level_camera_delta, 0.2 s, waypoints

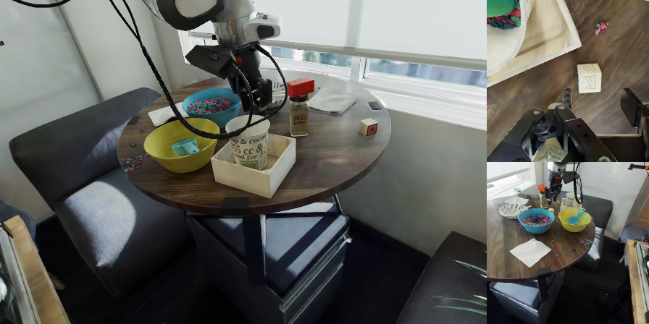R -6 301 609, 10 99 8, -58 0 81, 55. Camera 383, -7 59 80, 99 11 0

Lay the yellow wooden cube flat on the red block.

R506510505500492499499
